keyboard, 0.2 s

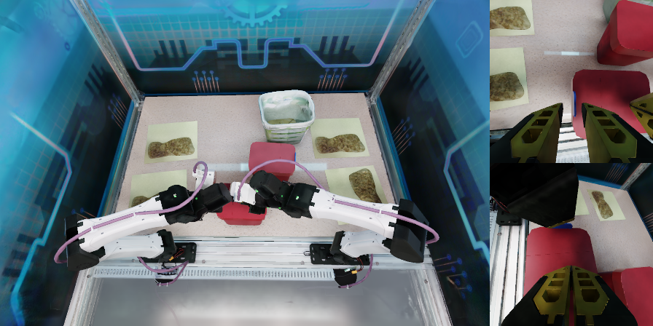R -36 801 309, -65 69 31, 16 -27 95, 0. L -133 799 311, 13 83 54, 99 -13 -5, 28. Camera 975, -3 88 48, 100 4 0

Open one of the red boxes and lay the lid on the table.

R> d1 f9 L> d3 f5 w2 k1 j1 x1
